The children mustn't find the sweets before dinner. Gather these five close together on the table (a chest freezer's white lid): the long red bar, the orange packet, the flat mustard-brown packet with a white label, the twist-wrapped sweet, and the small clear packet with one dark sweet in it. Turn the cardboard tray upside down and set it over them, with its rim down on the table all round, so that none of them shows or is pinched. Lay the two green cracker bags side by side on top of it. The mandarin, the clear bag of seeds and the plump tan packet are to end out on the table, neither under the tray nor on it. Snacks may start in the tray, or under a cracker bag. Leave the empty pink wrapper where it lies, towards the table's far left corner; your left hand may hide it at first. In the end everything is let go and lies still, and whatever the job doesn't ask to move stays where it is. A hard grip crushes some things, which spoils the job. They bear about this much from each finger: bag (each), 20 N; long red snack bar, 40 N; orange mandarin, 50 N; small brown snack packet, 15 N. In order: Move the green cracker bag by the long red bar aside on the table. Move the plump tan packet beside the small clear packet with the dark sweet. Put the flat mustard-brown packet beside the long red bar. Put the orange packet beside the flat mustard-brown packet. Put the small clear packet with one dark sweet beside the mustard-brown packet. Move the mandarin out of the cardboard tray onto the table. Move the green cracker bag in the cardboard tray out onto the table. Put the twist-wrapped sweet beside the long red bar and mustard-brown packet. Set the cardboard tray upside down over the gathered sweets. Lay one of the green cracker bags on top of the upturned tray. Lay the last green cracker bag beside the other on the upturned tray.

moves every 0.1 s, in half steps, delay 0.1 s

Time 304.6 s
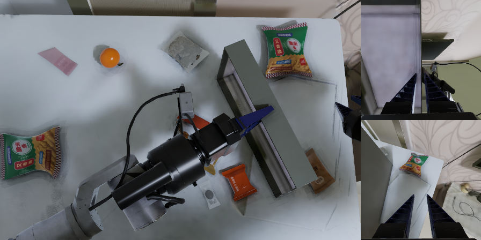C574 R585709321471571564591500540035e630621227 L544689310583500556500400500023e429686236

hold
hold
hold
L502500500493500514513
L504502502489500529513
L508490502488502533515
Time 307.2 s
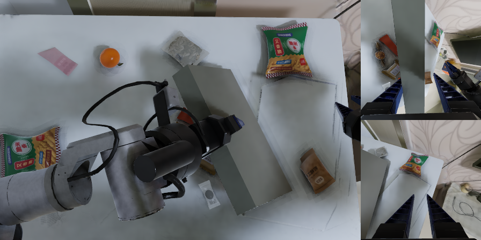C574 R585709321471571564591500540035e630621227 L524701302553573543568433530075e425665254

L459548478500500500513
L465550480498500500515
L469548483498502500509
L475544487500500500505e482524461
L478542489e486524463
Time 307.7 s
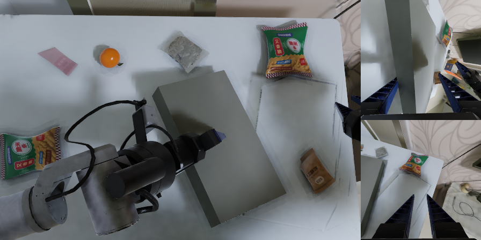C574 R585709321471571564591500540035e630621227 L514713297553573543568433530099e416668245

L488532491
L488528495
L482516493
L474506489
L471494485
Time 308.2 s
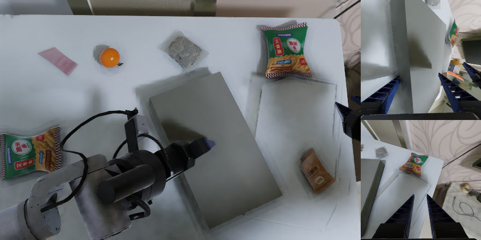C574 R585709321471571564591500540035e630621227 L510720295553573543568433530099e412671239

L469490485
L480492489
L484472491
L482446489
L486458497
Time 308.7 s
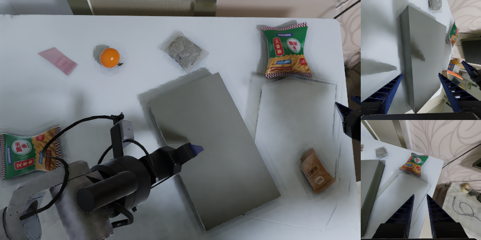C574 R585709321471571564591500540035e630621227 L504716292553574542568433531099e407667236

L498484500e498500496
Le502508496
hold
hold
hold
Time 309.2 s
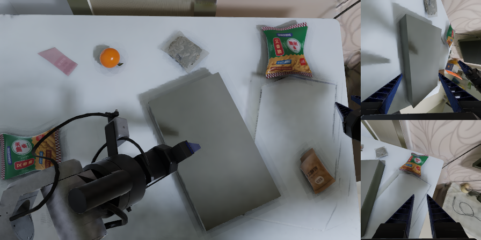C574 R585709321471571564591500540035e630621227 L503712292553573543568433530099e405665236

L500470498
L500442500
L474448507500490506500
L448474508495478512500
L440490505491472516500
L444494505491470516500
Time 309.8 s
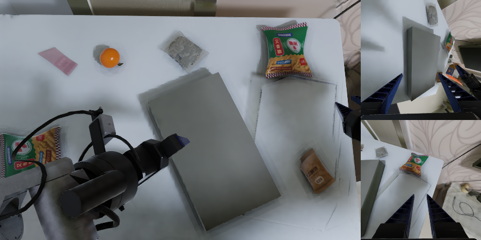C574 R585709321471571564591500540035e630621227 L495704292544578545568439541099e404659238

L440496505491470514500
L434498507489470514500
L430500507487470513500e500494504
L428502509487470513500e498496502
L456502506492480506500
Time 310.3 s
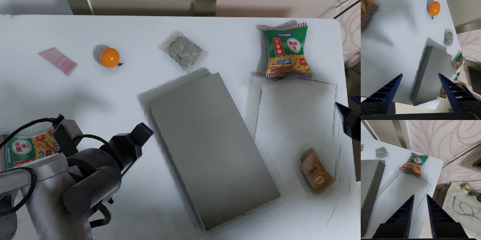C574 R585709321471571564591500540035e630621227 L478704293520587545560453564099e403656240

L454502506492480506500
L438504505488474507500
L448502508492480508500
L448502508492480506500
L436506505488476507500e486468495
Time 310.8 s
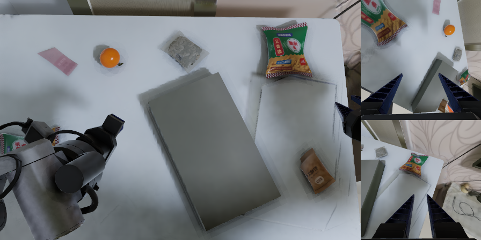C574 R585709321471571564591500540035e630621227 L466705294507591540549462578099e402653239

L446504505490480506500e486466497
L448504508490480506500
L436508505486474505500
L448506506490478506500
L448504506490478504500
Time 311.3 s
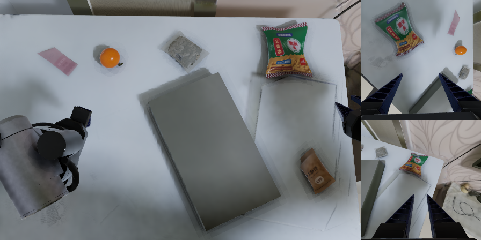C574 R585709321471571564591500540035e630621227 L452707295496595530536473589099e399648239

L436508505484472503500e492468500
L452504506490480504500e492466500
L456504506490480504500
L448510502484474501500
L458506504490480502500
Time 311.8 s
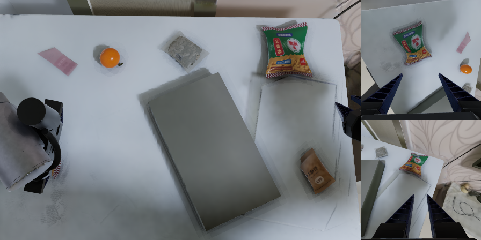C574 R585709321471571564591500540035e630621227 L438708296488598517516485597099e398642239

L466506504490482500500
L464508502486478499500e504480510
L464506502488478501500e504476510
L470504505494484502500
L478508503494490500500
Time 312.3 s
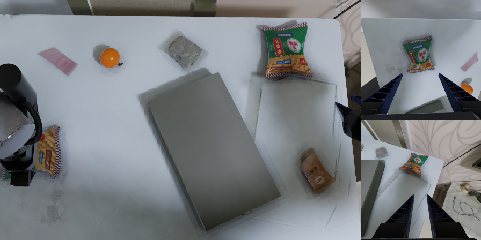C574 R585709321471571564591500540035e630621227 L429710296486599505499495600099e399640240

L480508501494492500500
L484506501496494500500
L486506501496494500500e498482502
L486506499496494500500e500480502
L482504503498494500500
